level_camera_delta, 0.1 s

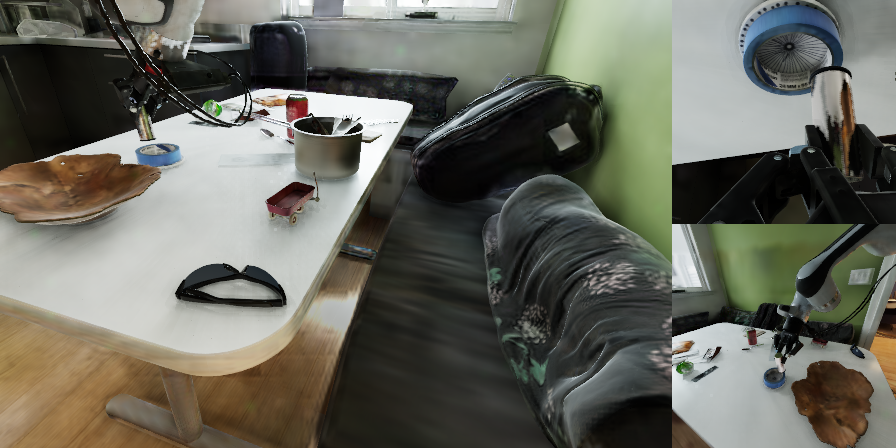R -408 187 762, -53 79 30, -52 -2 -85, 32. Camera 309, 2 50 86, 100 -4 0

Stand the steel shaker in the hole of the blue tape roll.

R505525529511497514468
